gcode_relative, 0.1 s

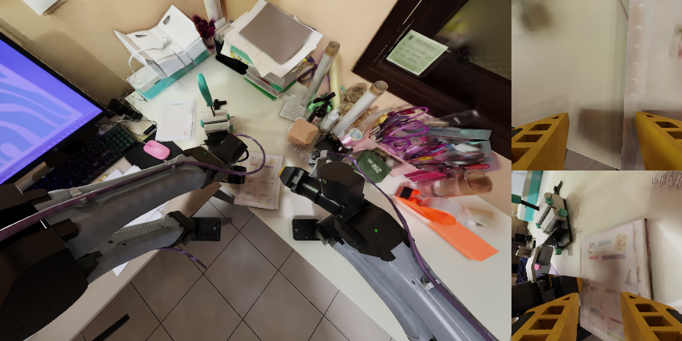R 177 -100 119, 60 51 -61, -10 -71 -69, 32. L 199 89 23, 19 -8 -98, -14 -99 6, 55. Camera 51 -2 561, 29 0 -96, 0 -100 0

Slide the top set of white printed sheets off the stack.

T1 G91 G1 X0.0 Y0.0 Z0.0 A0.0 B0.0 C0.0 S30.6
T2 G91 G1 X0.0 Y2.4 Z0.3 A1.1 B1.6 C-0.3 S54.8
